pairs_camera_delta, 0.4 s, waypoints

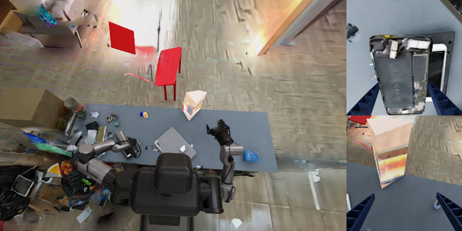R 308 65 1170, -17 -54 83, 98 -20 7, 101. L -362 259 1326, -3 32 95, -81 54 -21, 76. Camera 1395, 0 -38 -92

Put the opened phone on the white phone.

L: position x=-36 y=+11 z=+8 rotation rx=-0.3 ry=-0.6 rz=-0.9 grip=-41
